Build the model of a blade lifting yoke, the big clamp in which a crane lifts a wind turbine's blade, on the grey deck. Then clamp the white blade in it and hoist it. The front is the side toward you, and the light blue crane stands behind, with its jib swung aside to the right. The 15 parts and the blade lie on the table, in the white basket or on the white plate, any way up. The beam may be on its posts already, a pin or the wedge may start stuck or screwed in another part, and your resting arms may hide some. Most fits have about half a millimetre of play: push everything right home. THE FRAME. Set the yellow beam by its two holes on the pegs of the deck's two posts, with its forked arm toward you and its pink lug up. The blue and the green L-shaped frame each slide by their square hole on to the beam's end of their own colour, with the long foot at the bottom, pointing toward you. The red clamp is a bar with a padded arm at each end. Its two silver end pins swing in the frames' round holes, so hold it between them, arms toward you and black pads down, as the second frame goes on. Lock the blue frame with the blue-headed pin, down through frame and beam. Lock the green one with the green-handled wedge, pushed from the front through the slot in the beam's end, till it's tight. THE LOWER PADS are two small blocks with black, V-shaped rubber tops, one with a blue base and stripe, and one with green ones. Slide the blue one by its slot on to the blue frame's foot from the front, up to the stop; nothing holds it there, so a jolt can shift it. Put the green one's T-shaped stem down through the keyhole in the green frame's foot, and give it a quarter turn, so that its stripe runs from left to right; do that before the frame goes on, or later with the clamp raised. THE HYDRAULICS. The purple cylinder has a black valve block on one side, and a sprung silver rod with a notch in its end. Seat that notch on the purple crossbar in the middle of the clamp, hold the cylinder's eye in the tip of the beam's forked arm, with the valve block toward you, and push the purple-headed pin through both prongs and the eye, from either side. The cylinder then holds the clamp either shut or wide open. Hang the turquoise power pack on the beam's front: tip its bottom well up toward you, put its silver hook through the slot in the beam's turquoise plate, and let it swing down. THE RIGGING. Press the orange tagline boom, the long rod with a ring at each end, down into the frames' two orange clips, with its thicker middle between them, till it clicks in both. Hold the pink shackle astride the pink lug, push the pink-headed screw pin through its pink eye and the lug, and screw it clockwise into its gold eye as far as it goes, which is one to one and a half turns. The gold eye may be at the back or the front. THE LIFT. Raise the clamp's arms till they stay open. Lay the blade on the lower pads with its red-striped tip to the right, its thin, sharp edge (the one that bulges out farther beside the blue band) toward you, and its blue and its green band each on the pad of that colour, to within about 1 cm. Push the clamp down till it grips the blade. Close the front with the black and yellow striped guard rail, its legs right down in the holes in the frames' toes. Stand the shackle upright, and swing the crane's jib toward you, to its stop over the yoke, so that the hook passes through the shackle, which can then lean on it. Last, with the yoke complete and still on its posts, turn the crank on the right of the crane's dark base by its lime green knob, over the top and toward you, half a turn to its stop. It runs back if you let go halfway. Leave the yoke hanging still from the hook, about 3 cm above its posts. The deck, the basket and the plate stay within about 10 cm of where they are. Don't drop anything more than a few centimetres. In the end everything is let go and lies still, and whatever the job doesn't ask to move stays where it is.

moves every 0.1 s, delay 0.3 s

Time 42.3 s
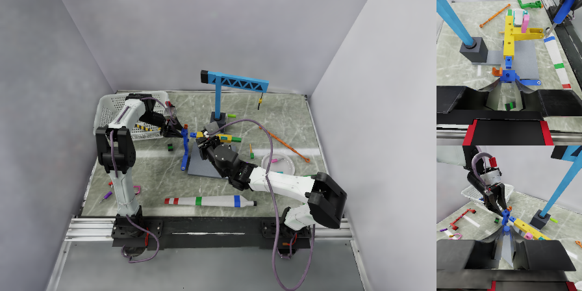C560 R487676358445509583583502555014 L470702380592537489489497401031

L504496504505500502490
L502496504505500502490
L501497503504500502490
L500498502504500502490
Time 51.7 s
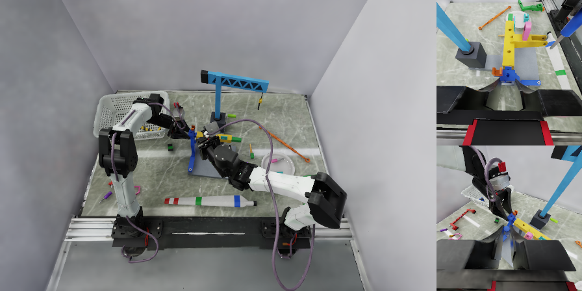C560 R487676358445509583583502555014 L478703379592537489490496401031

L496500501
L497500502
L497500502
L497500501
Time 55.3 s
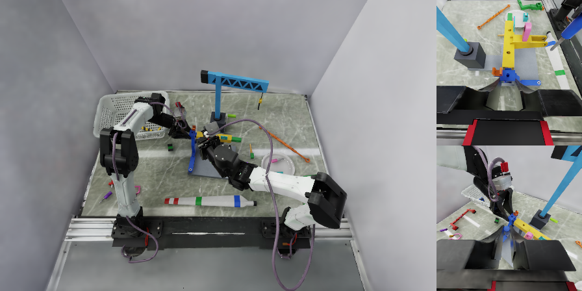C560 R487676358445509583583502555014 L479702379592538488489495401031

L512498498503501498490
L512498498503501498490
L512498497503501498490
L513497497504502498490
L513497497504502498490
L500500500500500500490
hold
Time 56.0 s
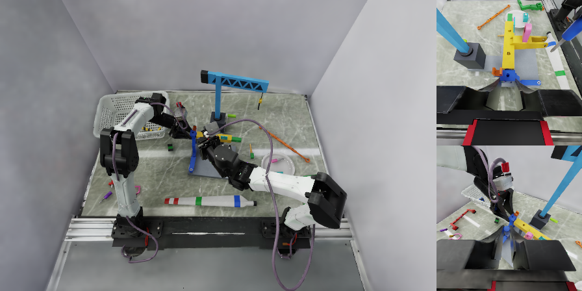C560 R487676358445509583583502555014 L479702379592538488489495401031

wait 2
L503499499
L505499499501501499490
L507498499
L510498498502502499490
L511497498502502499490
L512497497503502499490
L511497498503502499490
L509497498
L507497498
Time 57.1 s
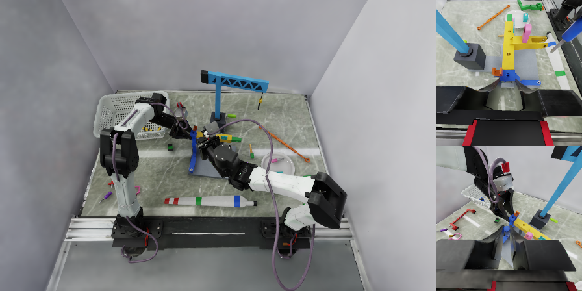C560 R487676358445509583583502555014 L480702379592538488489495401031

L507497498
L507497498
L507497498
L507497498
L506497498
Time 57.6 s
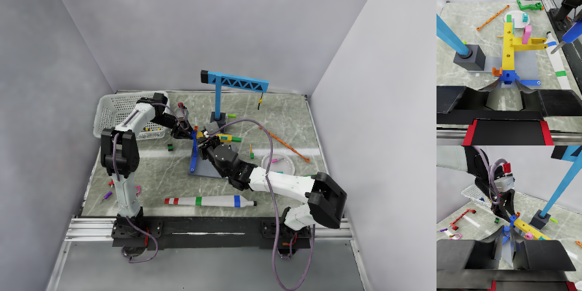C560 R487676358445509583583502555014 L481703379592538488488496401031

L503498499501501499490
L501499500501500500490
L500499500
L500499500501500500514
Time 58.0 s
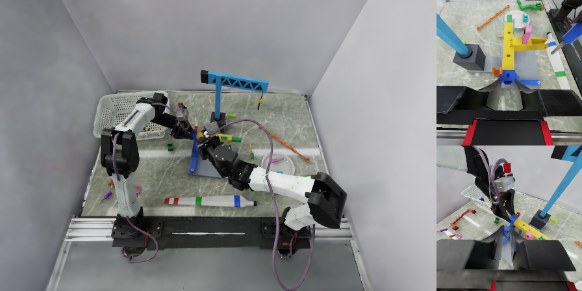C560 R487676358445509583583502555014 L481703379592538488489495401031

L500499500501500500512
L500499500501500500512
hold
L498499499
L497499499
L497499499
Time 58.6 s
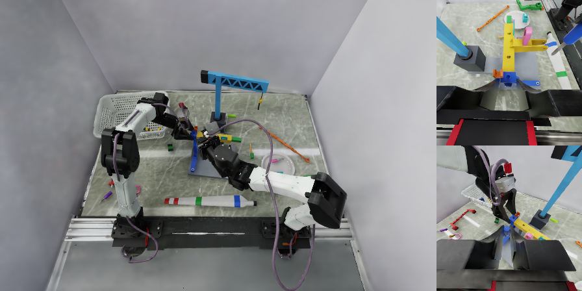C560 R487676358445509583583502555014 L482702379592538488488497401043

L497499499
L498499499
L499499498
L499499498
L499499498
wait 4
R501500504500503500490 L496500497498501500500
R501500508500506500490 L493499494497501500500
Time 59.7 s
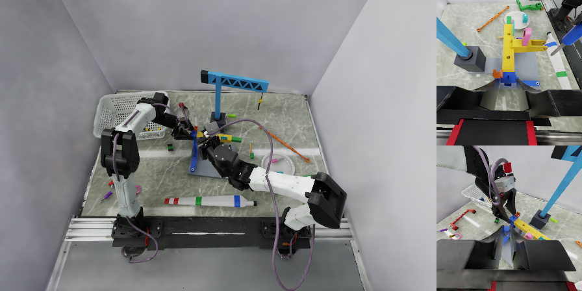C560 R487676358445509583583502555014 L482702378592538488488497401043

R499498519500511499490 L484495495497501500500
R498496529500516499490 L476491498
R495491539500519499490 L471488502
R495491543500522498490 L470490503
R500495534499518498490 L480497503
R504498533499519498490 L484504506497500499500
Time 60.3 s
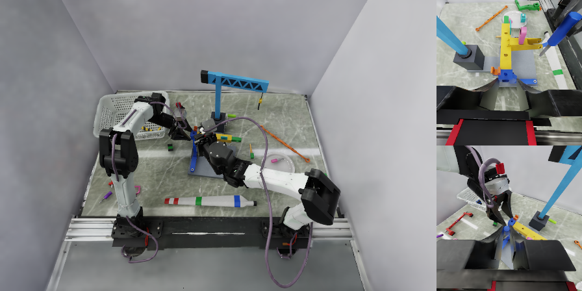C560 R484674363450509586587502550014 L478700377591539487488496401043

R506501532498520498490 L485506508497498499500
R502502530499520499490 L487505513496493498500
R501509525499520499490 L488504517495489497500
R505521516498517498490 L489502516492484496495
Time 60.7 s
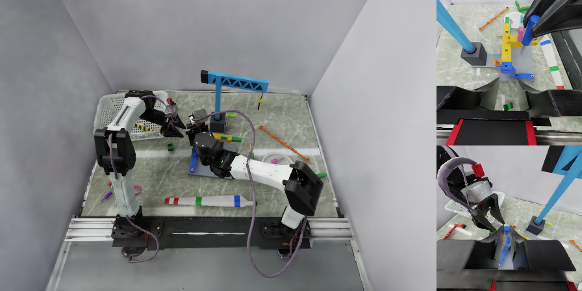C560 R480671372463508593593501537014 L471696378592538488489496401043

R507525510498514499490 L490498514491481494495
R508523505499510499490 L489489512491478493494
R507518503499507500490 L488483513492477492500
R506512501500505501490 L488483512491476492495
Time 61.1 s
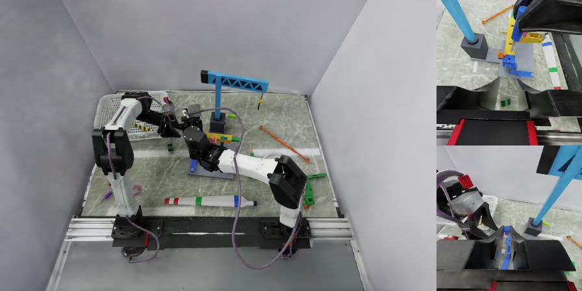C560 R478673379477508597597500523014 L467699379592538494499487401040

R506511500500504501490 L488485511490476492500
R505511500499503500490 L488487509489476492495
R505513499499503499490 L487487508489476492500
R505514499499503498490 L486489507489476493500
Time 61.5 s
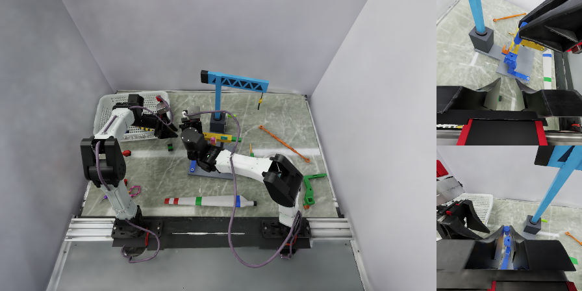C560 R478676381482508598598500518014 L463696378593536511521475405035

R505514499499503498490 L484490507488476494500
R504513499499502498490 L483492506488475496495
R503508499 L482494505488474496495
R501503499 L481495503487474497494
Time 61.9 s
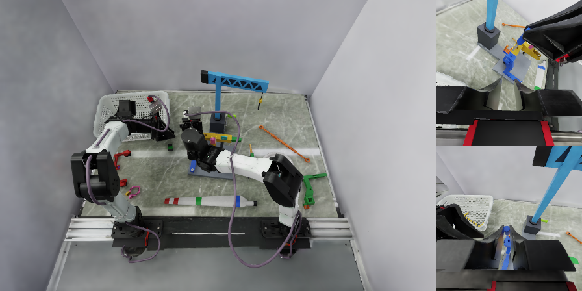C560 R479676381483508598599501517014 L461693374591532526538459417031

L480495503487474497500
R499498499 L480495503487473498495
L480497501487473498500
L480498500487473498495
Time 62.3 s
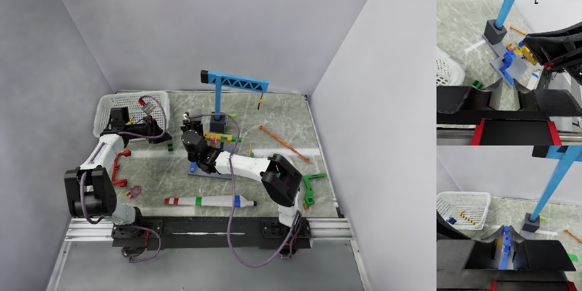C560 R480679381485509598599499515014 L457691371585533541552445435025

L479497500487473498500
L478498500486473498495
L477500498485473498500
L477502495484472497495
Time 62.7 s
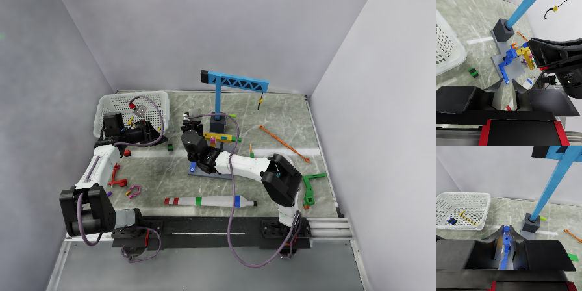C560 R480679380485509598599499515014 L453689366575538554563436457020

L477504493483472497500
L478504492483473497500
L478503493483473498500
L478503493483473498500
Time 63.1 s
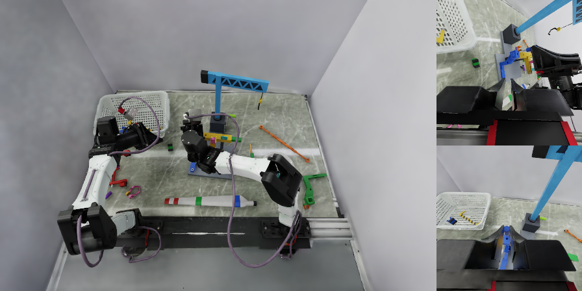C560 R480679380485509598599499515014 L449686362563543565568430480014

L477502493483473498500
L477499494484473498500
L476495495485473498500
L479493501491480500500
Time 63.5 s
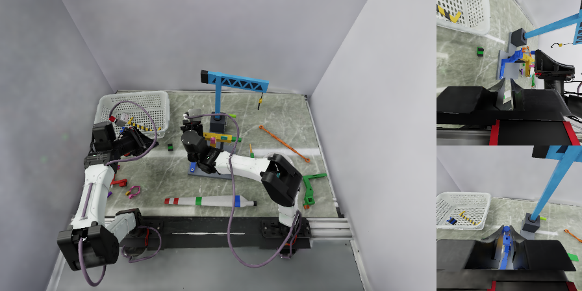C560 R480679380485509598599499515014 L445686357550551570567426506013

L480491503492481500500
L481492503493482501500
L482491504493482501500
L483489504495483501500
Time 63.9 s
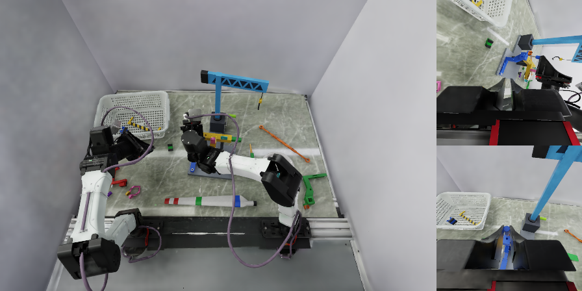C560 R480679380485509598599499515014 L442686352538560571561426530013

L484489504495484501500
L485490504495485501500
L486491506496488502500
L488490508498490502500
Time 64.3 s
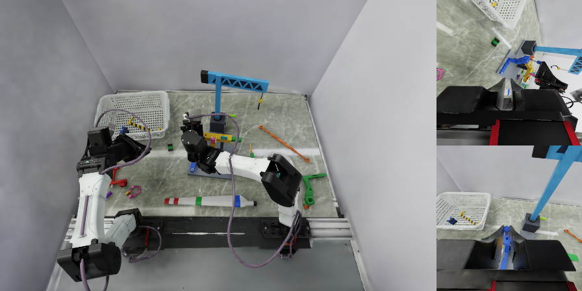C560 R480679380485509598599499515014 L439685350529565570554429544013

L488490509499492502500
L490490510500494503500
L491491511501495503500
L492492512502496504500
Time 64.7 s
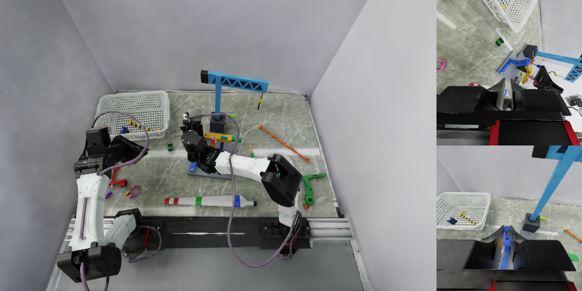C560 R480679380485509598599499515014 L437684348523569568548431554013

L491493512502497504500
L492493512503497504500
L493493511503498503500
L495496509502499502500
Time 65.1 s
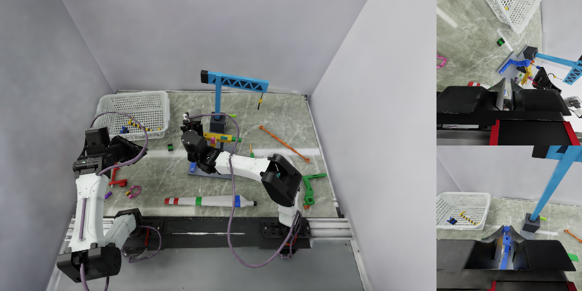C560 R480679380485509598599499515014 L436683348521570568547432556013

L497497507
L499496506
L500496504
L500497502
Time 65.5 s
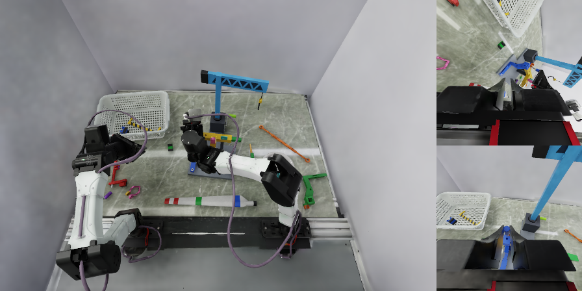C560 R480679380485509598599499515014 L435682350518571568547433557013

L500498501
hold
hold
hold
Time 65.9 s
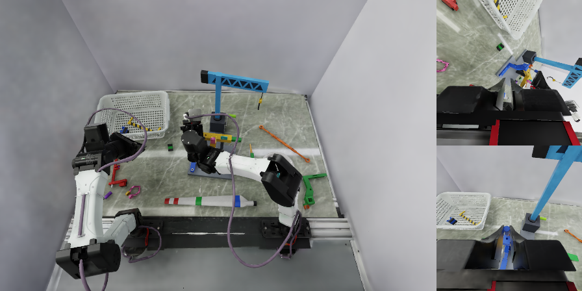C560 R480679380485509598599499515014 L434682351517570570547432556013

R501502500498500500490
R501504500497500499490
R501506501495500499490
R501505502494500499490
R500502503494500500490
R500497504496500501490
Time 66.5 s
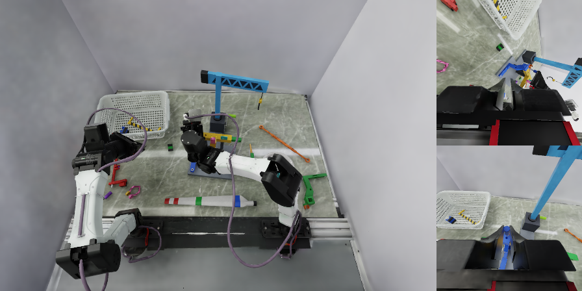C560 R480681380485510598599499515014 L434682351517570570547432556013

R500496504497500502490
R500496504
R500496504
R501496504
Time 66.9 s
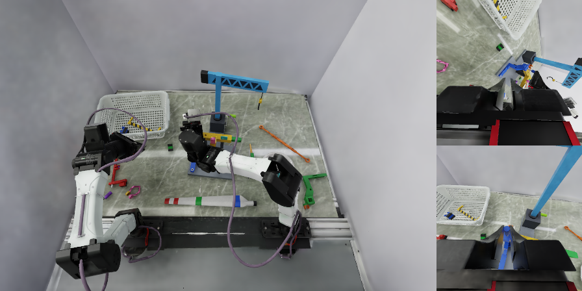C560 R480682379484516598599498516014 L434682351517570570547432556013

R501496504
R502496504
R502496504
R502497503
